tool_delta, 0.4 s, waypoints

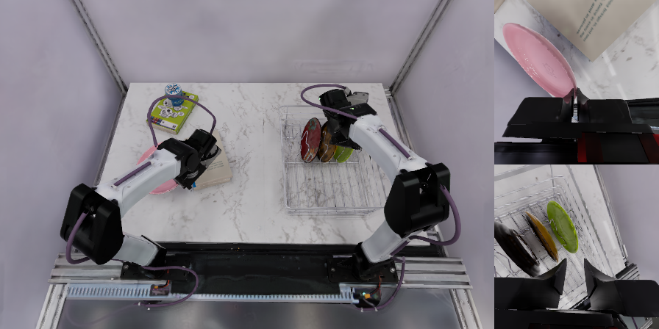R 309 763 523, 49 74 45, 84 -28 -46, 34. L -220 817 421, -21 91 35, 73 38 -56, 5. Camera 928, -1 86 51, 100 2 0

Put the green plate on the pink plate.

R500500500500500500501 L456487528513489508495
